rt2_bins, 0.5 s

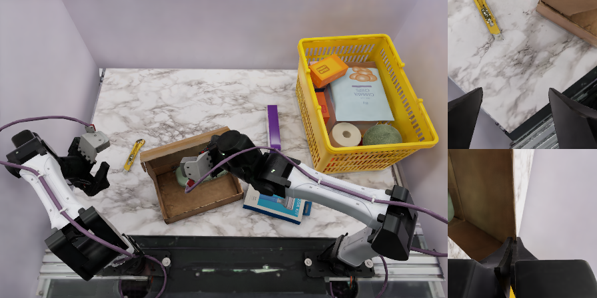R 283 69 268, 61 63 -49, 49 19 85, 2. L 217 399 184, 45 -40 -80, -66 -75 0, 80. Camera -131 38 983, 48 0 -88, 0 -100 0

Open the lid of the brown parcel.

0 128 127 128 127 128 127 255 128 128 128 128 128 128 0
